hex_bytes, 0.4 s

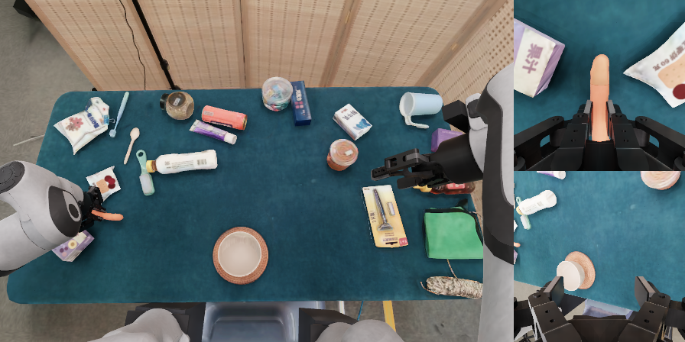R 259 514 179, -51 86 4, 86 52 -6, 72. L -469 804 172, -1 100 0, 20 0 98, 13. Camera 854, 0 93 36, 100 1 0

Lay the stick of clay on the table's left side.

8008008008008008002768097F88B28177F57AAFFF
